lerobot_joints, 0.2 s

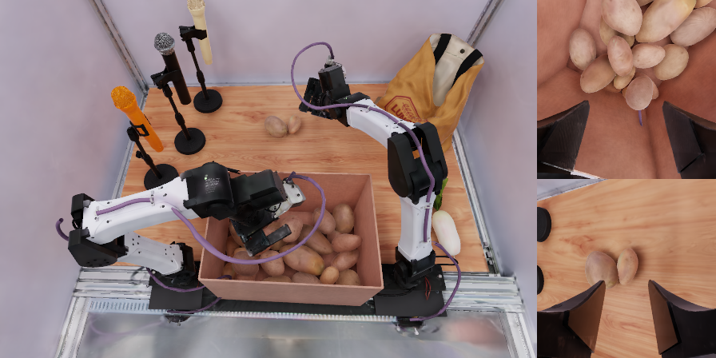R joints 25 118 91 -13 2 34, 505 -57 129, 73 29 -62, 2 -91 -41, 55. L joints -76 71 78 -78 -5 -13, 60 92 223, 16 -30 -94, -89 -46 -1, 91. Camera -200 15 947, 48 6 -88, 3 -100 -5
{"right_j1.pos": 24.7, "right_j2.pos": 117.8, "right_j3.pos": 91.4, "right_j4.pos": -12.6, "right_j5.pos": 2.1, "right_j6.pos": 34.4, "right_grip.pos": 61, "left_j1.pos": -76.5, "left_j2.pos": 71.5, "left_j3.pos": 78.4, "left_j4.pos": -77.9, "left_j5.pos": -4.8, "left_j6.pos": -12.6, "left_grip.pos": 100}

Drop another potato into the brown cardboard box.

{"right_j1.pos": 27.5, "right_j2.pos": 126.5, "right_j3.pos": 90.2, "right_j4.pos": -1.9, "right_j5.pos": 5.9, "right_j6.pos": 35.8, "right_grip.pos": 60, "left_j1.pos": -76.5, "left_j2.pos": 71.5, "left_j3.pos": 78.4, "left_j4.pos": -77.9, "left_j5.pos": -4.8, "left_j6.pos": -12.6, "left_grip.pos": 100}
